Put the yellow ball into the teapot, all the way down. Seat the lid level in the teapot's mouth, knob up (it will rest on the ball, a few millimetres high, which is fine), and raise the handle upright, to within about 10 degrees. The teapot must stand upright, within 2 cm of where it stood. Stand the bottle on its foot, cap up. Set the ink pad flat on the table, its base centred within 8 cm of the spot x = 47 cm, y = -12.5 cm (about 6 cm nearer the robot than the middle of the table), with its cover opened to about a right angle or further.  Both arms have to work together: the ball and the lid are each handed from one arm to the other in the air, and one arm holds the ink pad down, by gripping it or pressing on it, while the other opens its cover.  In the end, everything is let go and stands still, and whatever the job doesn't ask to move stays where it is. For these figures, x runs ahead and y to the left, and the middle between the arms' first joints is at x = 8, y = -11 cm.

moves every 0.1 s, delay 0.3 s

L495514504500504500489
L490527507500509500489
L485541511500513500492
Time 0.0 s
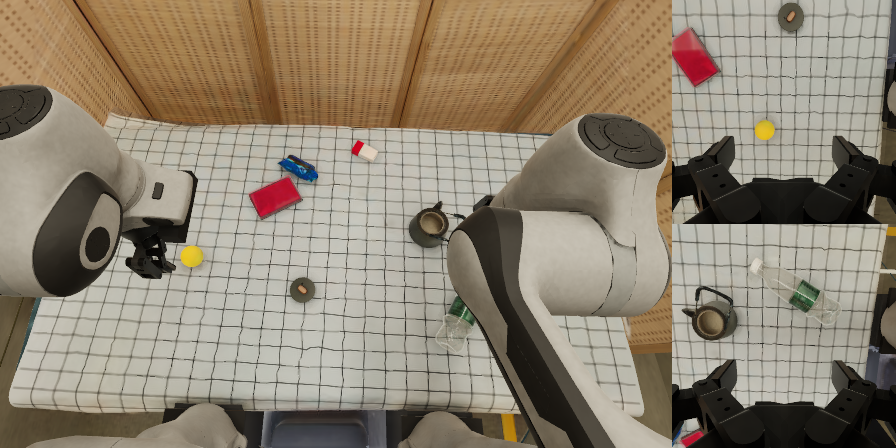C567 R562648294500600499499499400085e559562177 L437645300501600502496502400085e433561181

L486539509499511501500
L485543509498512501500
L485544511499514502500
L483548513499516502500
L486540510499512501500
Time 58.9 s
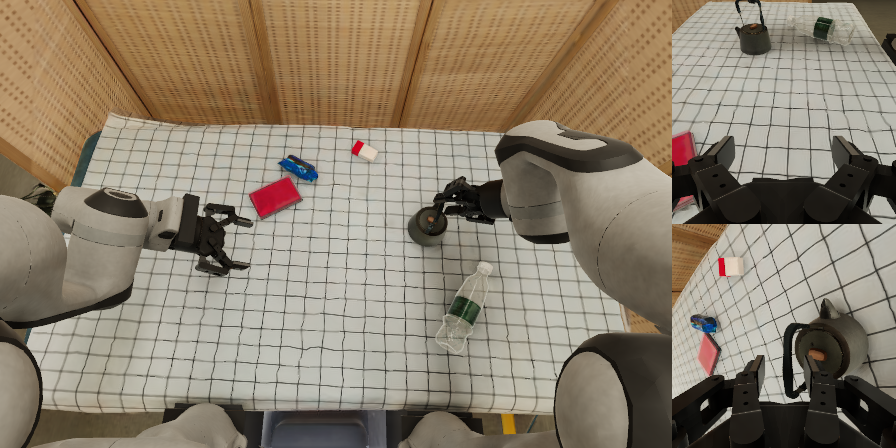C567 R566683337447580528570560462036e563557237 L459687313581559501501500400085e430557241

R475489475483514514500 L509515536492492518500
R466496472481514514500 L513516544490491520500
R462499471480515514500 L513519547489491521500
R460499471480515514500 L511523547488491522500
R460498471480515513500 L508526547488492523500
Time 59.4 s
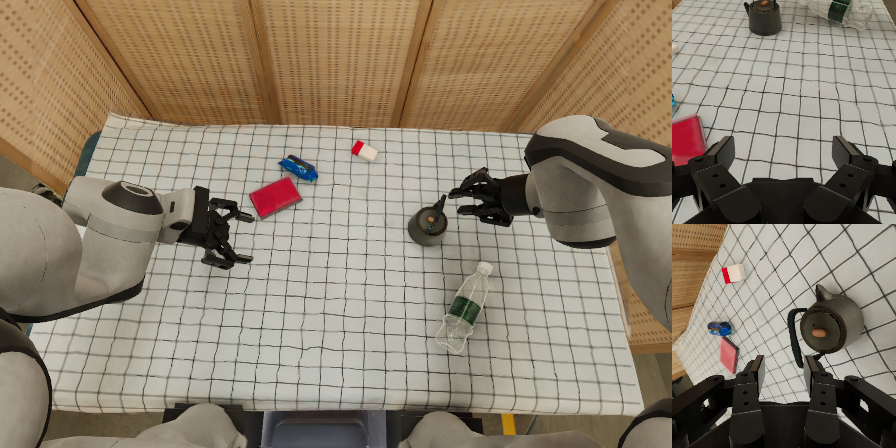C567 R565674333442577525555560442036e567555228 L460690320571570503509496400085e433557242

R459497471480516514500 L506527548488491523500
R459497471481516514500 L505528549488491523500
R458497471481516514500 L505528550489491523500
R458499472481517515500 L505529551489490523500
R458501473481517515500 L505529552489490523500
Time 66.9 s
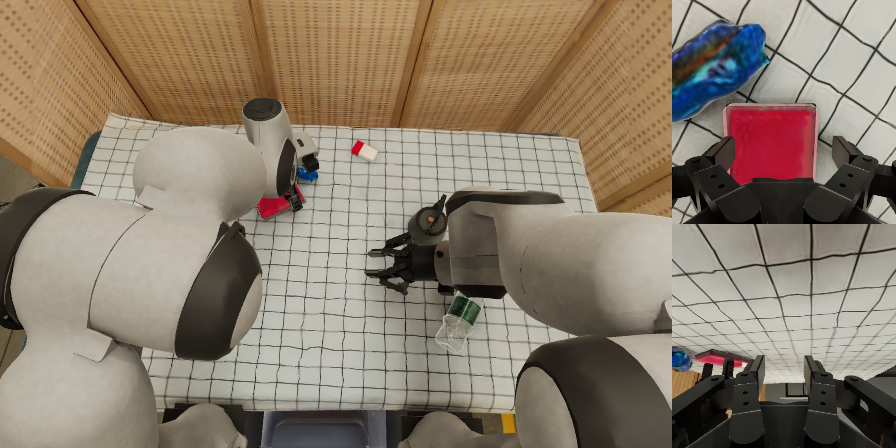C567 R523699307421559516480500402036e557558242 L473717357503600497547496412085e459578270

L496505499
L496505499
L497505499
L497491500498500500500
L497476502
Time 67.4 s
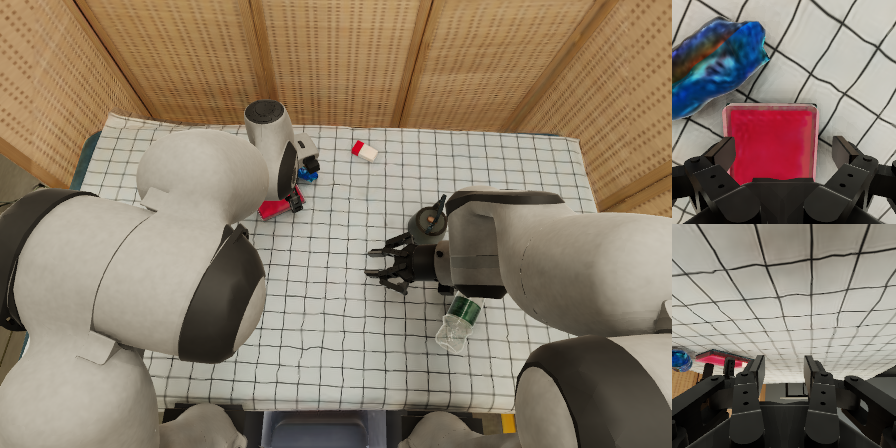C567 R523699307421559516480500402036e557558242 L473717356502600498548498412085e460578269

L497475505495501498500
L498476507493501497500
L500480511492502496500
L500485514492502495500
L501488516492503494500
L502492516493503494500
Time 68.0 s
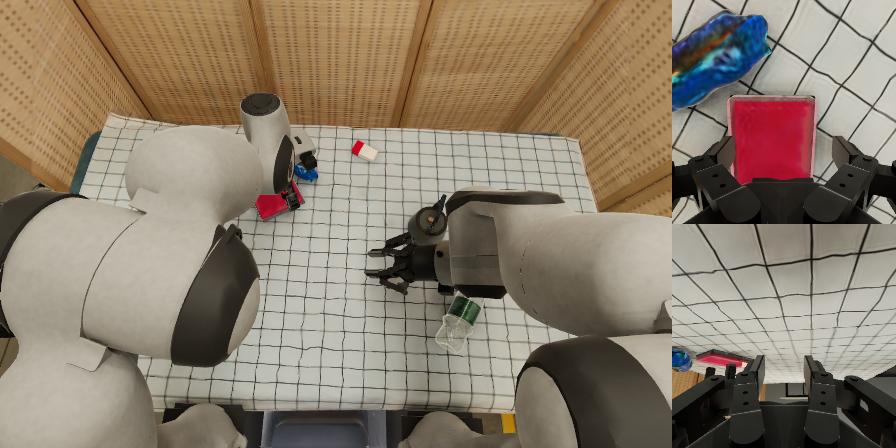C567 R523699307421559516480500402036e557558242 L471713356502600494549494413085e458577269

L505495514495503495500
L507498512496503495500
L509498510497502495500
L509498509498502495500
L509497509498502495500
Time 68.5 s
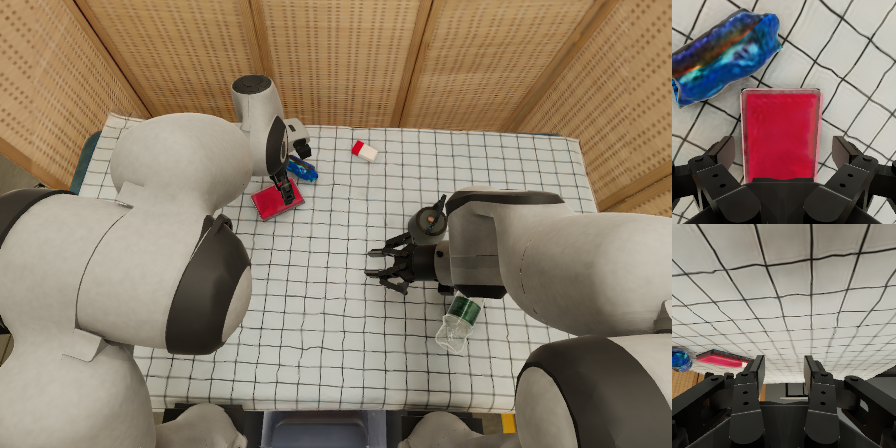C567 R523699307421559516480500402036e557558242 L469710358503599488548488413085e457577271

L507496509499501496500
L505497507499501497500
L503498504
L502500501
hold
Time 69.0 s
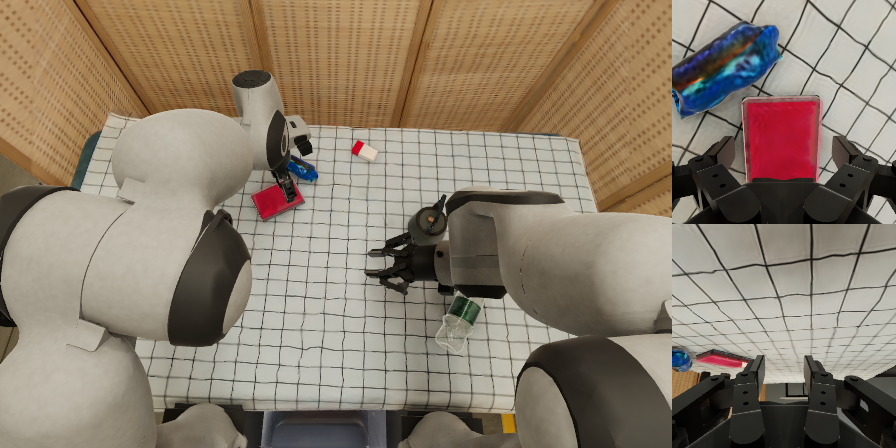C567 R523699307421559516480500402036e557558242 L471710360506599486546485413085e456579272

hold
hold
hold
hold
L499505499
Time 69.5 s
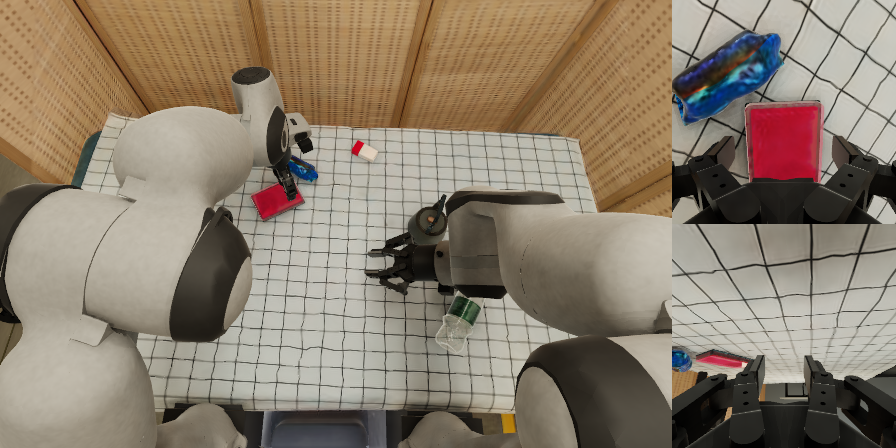C567 R523699307421559516481500402036e557558242 L471710360507599485545484412085e456580273

L498511499
L498515498
L498518499
L499517500
L500515502
L502511502503499500500
L503507500504499500500
L504504498504499500500
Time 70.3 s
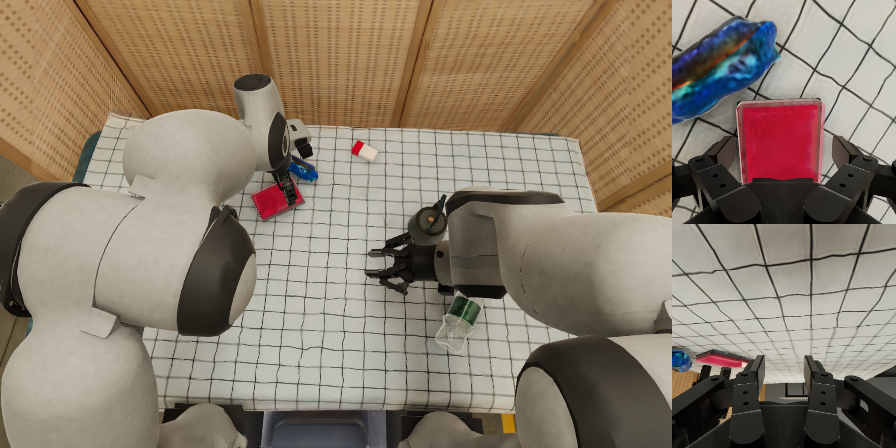C567 R523699307421559516481500402036e557558242 L471715358507598483545482413085e457581274

L504502495503500500500
L504502493504500501500
L504502492505499502500
L503502491508499503500
L503501491510499504500
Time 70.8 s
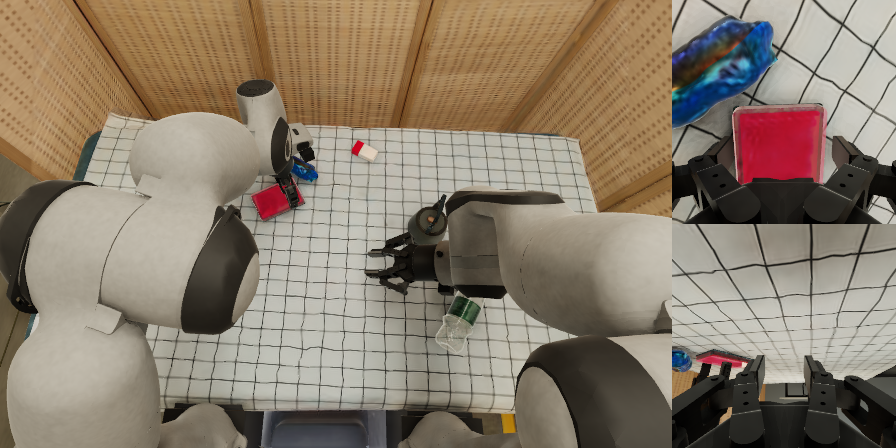C567 R523699307421559516481500402036e557558242 L472717358507598483545482413085e457582275

L503499490511499505500
L502497489512499506500
L500496490509499506500
L497495491507499505500
L495494493505499504500
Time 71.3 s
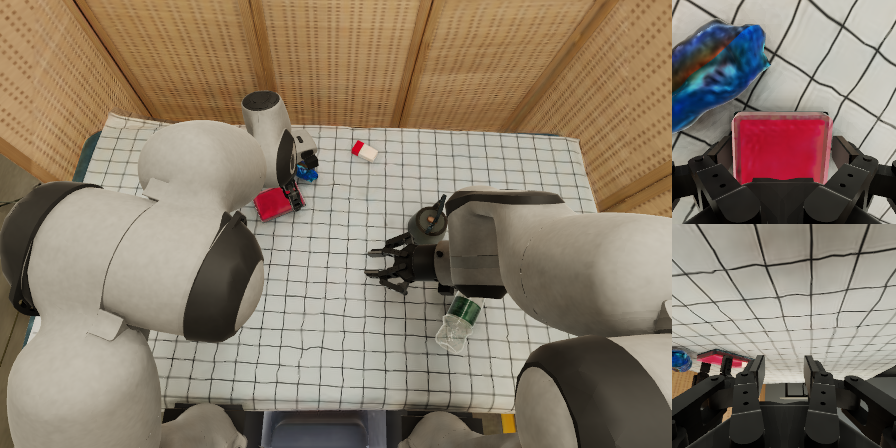C567 R523699307421559516481500402036e557558242 L474719357505599492545490411085e459581273

L493494495504499504500
L493494496503499504500
L494493496503500503500
L497494497503500503500
L498495497
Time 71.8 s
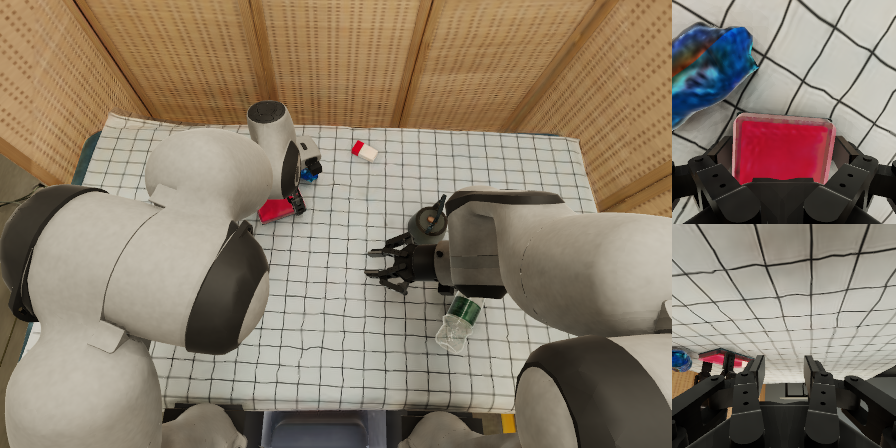C567 R523699307421559516481500402036e557558242 L474720356503600495546494412085e460580271

L499497498
hold
hold
L499502501
L500502502
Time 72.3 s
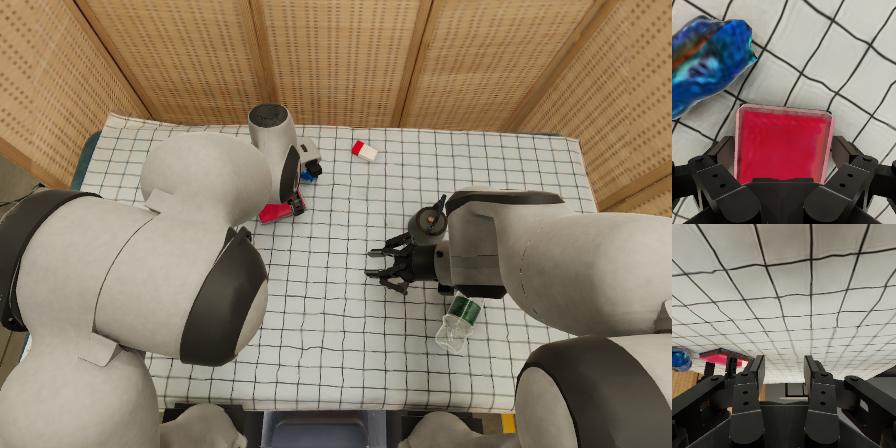C567 R523699307421559516481500402036e557558242 L474718354501600498546498411085e460578269

L500502502
L500502502
L500502502
L500502502
L500502502
L500502502
L500502502
L500502502
L500502502
L500501502
L501501502
L501500502
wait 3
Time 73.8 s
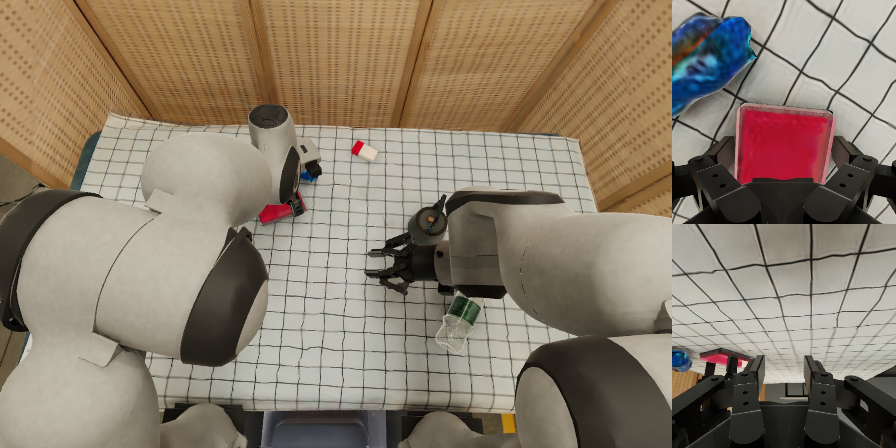C567 R523699307421559516481500402036e557558242 L473718355501600498546498411085e461578269

hold
hold
R500500500500500500464 L500500499500500499460
R500500500500500500464 L500500499500500499460
R500500500500500500467 L500500499500500499460
R500500500500500500476 L500501499499500499460
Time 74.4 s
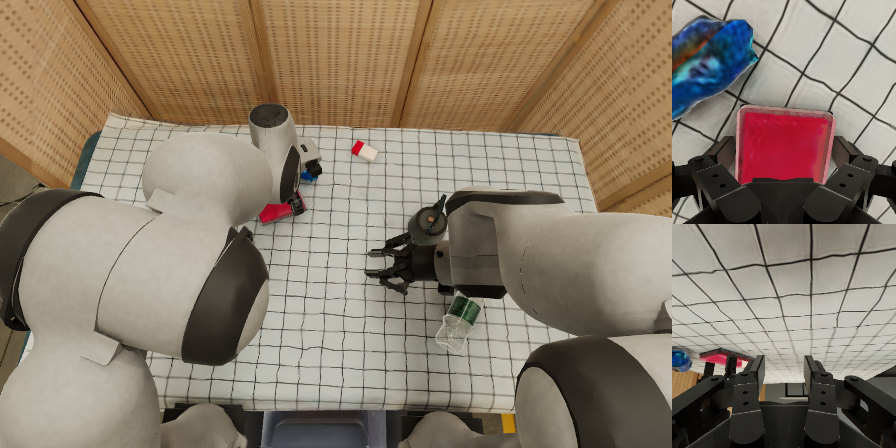C567 R523699307421559516481500402033e557558242 L474718355501600498546498411082e461578270

R500500500500500500485 L501501498499500499460
R500500500500500500493 L501501498499500500460
L501501498
L501501498
L501501498
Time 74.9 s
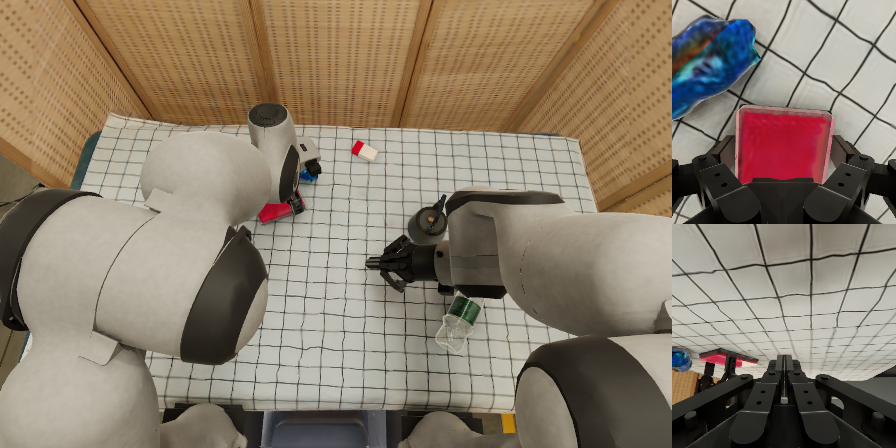C567 R523699307421559516481500402001e557558242 L473718355501600498547498412081e460578270

L501501498
L501501498
L501501498
L501501498
L500498498
L500495497
L507494490500493500490
L514494483500485500490
L521494476500479500490
L525494470500476500490
L525494467500474500490
L523494466501473500490
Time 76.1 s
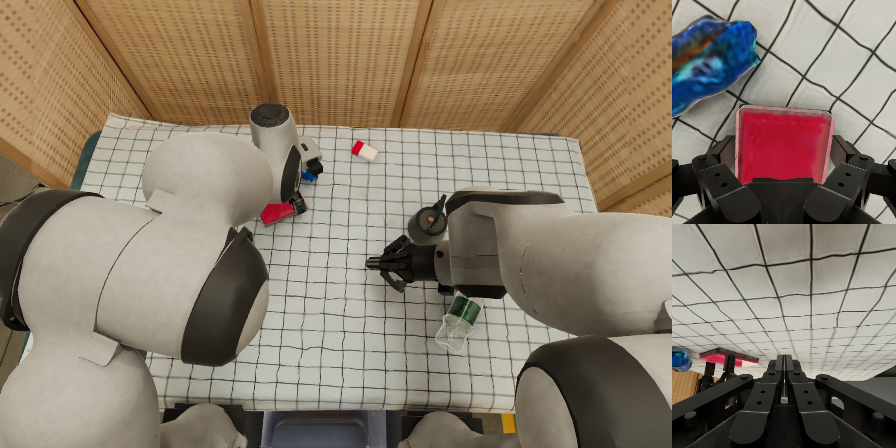C567 R523699307421559516481500402001e557558242 L476718354501600497555497416081e462578268

L521494466502472500490
L520494467502472499490
L519494467503472499490
L518493468503472499490
L518494468503472499490
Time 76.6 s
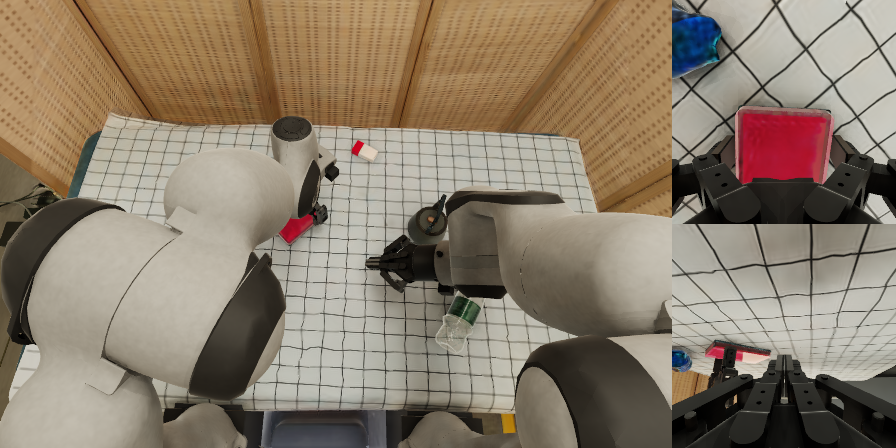C567 R523699307421559516481500402001e557558242 L486718344500600496577497437080e466576264

L518494468503472499490
R495512502 L518495469503473499490
R489524504 L516496471503474499490
R490525504 L510496478503481499490
R485529506 L504497485503487499490
